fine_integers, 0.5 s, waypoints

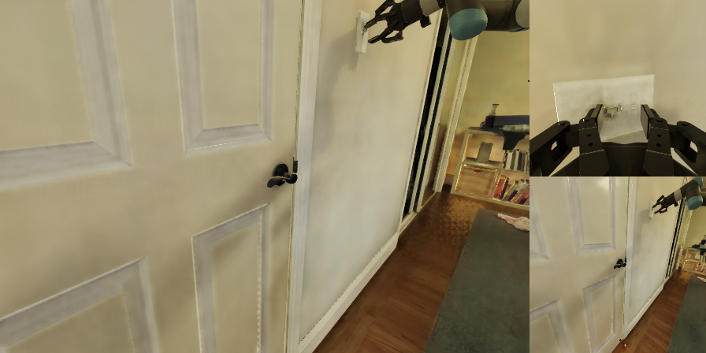R 802 -428 551, 93 -2 -37, -37 1 -93, 42. Camera 418 568 353, 62 -72 -31, -75 -66 1
80223,-42777,55067,-14652,15037,-10126,4223

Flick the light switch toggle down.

80248,-42831,53432,-14646,15036,-10103,4220
